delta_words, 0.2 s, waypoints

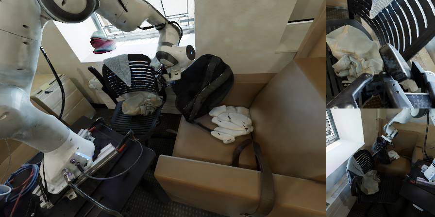R -133 470 795, -61 55 57, 51 -28 82, 38. Camera 533, -14 71 69, 98 19 0

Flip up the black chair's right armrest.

R right 8 up 22 away 37 tipnear 18 cw 4 tipleft 5 close 38
